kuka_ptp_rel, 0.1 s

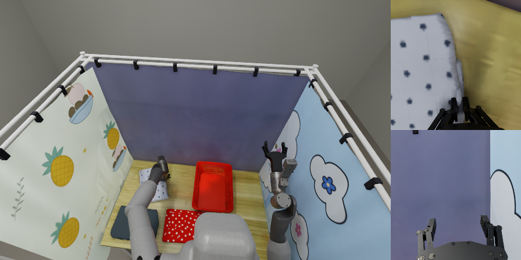R joints 14 12 4 -131 16 37 -7, 518 -256 586, 95 0 31, 0 -100 0, 72. L joints -62 28 76 -36 -119 47 42, 575 334 36, 21 9 -97, 35 -94 -1, 9. Camera -81 79 1283, 68 5 -73, 9 -100 2

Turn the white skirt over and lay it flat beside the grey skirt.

L: PTP_REL {A1 -0.10, A2 -0.51, A3 0.01, A4 0.47, A5 0.01, A6 -0.03, A7 0.03}
L: GRIP(0.0)
